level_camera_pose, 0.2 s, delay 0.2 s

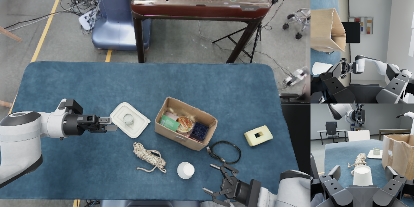R 216 745 2, -90 12 41, 42 3 91, 85. L -139 599 169, 100 -1 0, -1 -100 0, 85. Camera 870, 1 92 39, 100 -1 0
R554686250410512541542503591085 L465650292600499500499400500085

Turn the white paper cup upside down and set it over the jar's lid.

R554686251410513541542503591085
